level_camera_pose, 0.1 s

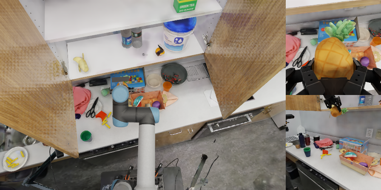R -122 943 539, -7 83 55, 99 1 10, 68. Camera 1431, 0 88 47, 100 0 0
R470736385493583555599501510068

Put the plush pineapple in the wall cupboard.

R458710387489581557598501518028
